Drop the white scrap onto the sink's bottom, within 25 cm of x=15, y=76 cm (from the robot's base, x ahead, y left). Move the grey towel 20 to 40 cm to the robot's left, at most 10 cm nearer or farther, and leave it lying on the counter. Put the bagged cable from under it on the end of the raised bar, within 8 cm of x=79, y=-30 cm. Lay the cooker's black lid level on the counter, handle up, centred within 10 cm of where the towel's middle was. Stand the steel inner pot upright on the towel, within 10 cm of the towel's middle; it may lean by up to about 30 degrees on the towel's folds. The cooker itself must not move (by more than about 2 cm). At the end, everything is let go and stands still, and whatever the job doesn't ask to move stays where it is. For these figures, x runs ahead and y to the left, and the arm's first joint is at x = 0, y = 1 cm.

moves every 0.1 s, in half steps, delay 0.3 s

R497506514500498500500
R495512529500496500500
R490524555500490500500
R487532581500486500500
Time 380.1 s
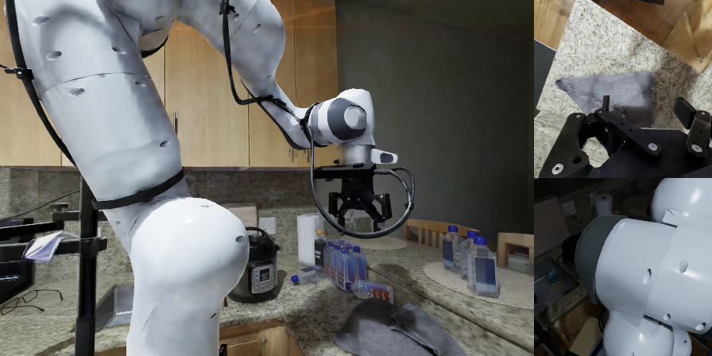C498 R556536383501600504433498574083e460438313

R485546611500482500500
R483552632499480502500
R484558649499478502500
R486560658498478504500
R488562664498478504500
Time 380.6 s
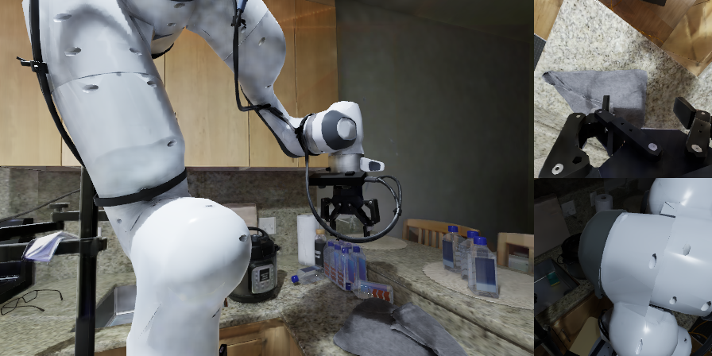C498 R553541393502600503427499568083e464437317

R489562666500478504500
R490562667501478503500
R490564667501478503500
R490564667499478502500
R490564667499478502500
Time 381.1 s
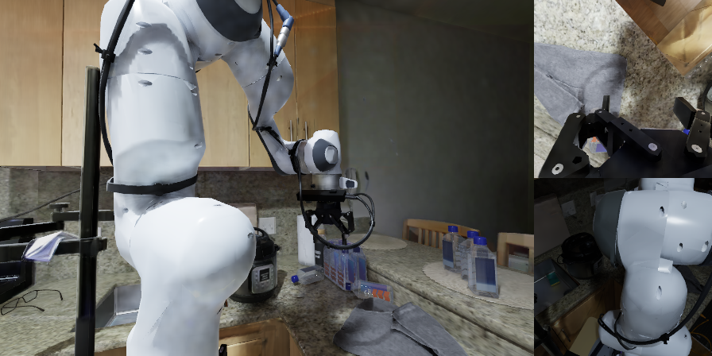C498 R547553421501600502415500553083e477439334

R492566668497478501500
R493570666498476499500
R496580661498476499500
R496590657498476499500
R499602640498478499500
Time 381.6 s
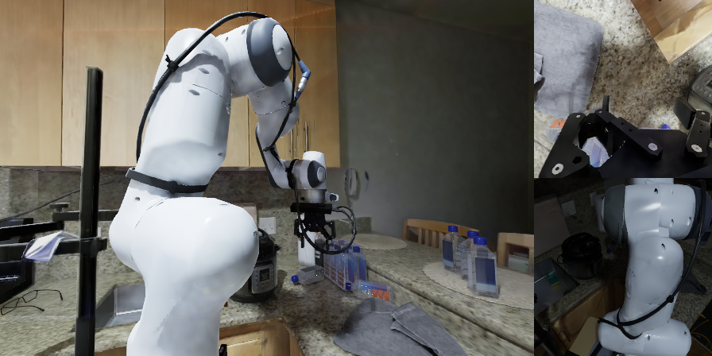C498 R542563446499600501409499541083e488445352

R501612623499480497500
R506608601499484497500
R506600581501486498500
R511574563501488498500
R513552551504490497500
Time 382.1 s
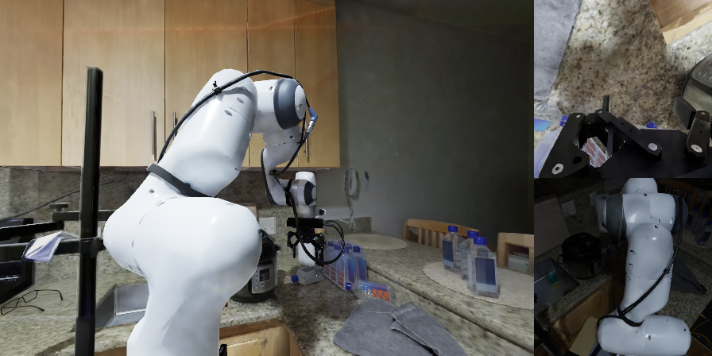C498 R538583470499600499404499527083e497460371

R513526540504492497500
R512510530502494496500
R510500525
R507498521
R507498517
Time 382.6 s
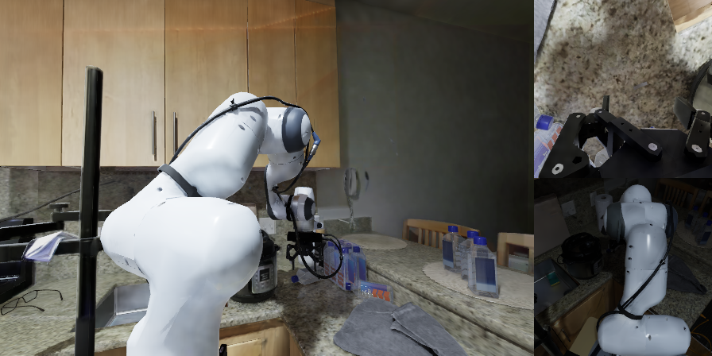C498 R538593476499600499403499523083e500469379

R506500514
R505502512
R505502507
R504502502
hold
